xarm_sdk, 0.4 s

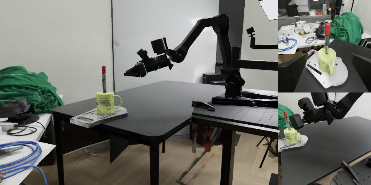R 403 328 212, 81 50 -31, 53 -85 1, 85. Camera -250 1165 335, 56 -80 -20, -82 -57 0
arm.set_servo_cartesian([403.3, 328.3, 212.0, 178.2, -72.0, 33.7])
arm.set_gripper_position(845)

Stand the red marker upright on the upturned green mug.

finish()
